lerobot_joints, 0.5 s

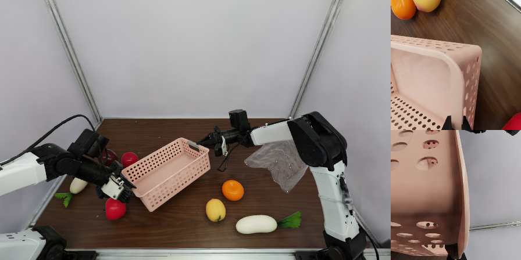R joints 29 127 82 18 -70 -99, 376 -16 135, -17 97 -16, 26 20 94, 3. L joints -30 60 42 -43 29 98, 176 207 130, 13 -63 -77, -68 51 -53, 10. Camera -173 1 651, 78 0 -63, 0 -100 0
{"right_j1.pos": 28.6, "right_j2.pos": 126.7, "right_j3.pos": 82.4, "right_j4.pos": 17.7, "right_j5.pos": -69.9, "right_j6.pos": -98.6, "right_grip.pos": 3, "left_j1.pos": -29.8, "left_j2.pos": 59.9, "left_j3.pos": 42.0, "left_j4.pos": -43.1, "left_j5.pos": 28.9, "left_j6.pos": 97.6, "left_grip.pos": 11}

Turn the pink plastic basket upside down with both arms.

{"right_j1.pos": 27.5, "right_j2.pos": 123.7, "right_j3.pos": 93.7, "right_j4.pos": -13.3, "right_j5.pos": -69.4, "right_j6.pos": -88.2, "right_grip.pos": 0, "left_j1.pos": -13.2, "left_j2.pos": 61.1, "left_j3.pos": 41.3, "left_j4.pos": -34.8, "left_j5.pos": 57.5, "left_j6.pos": 90.0, "left_grip.pos": 3}
